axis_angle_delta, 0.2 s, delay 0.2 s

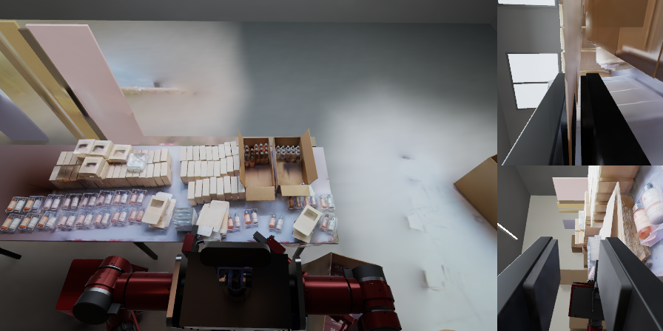R 290 -67 135, 66 76 0, 0 0 -100, 22. L 343 239 75, 99 -7 -9, -9 -1 -100, 2. Camera -109 -26 1373, 54 0 -84, 2 -100 1

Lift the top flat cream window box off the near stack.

right position: 0.0 0.0 0.0; rotation: 0.16 0.81 -0.56 0.1; gripper: 2.2
left position: -4.8 1.1 -1.4; rotation: 0.17 -0.98 -0.12 2.9; gripper: 0.1
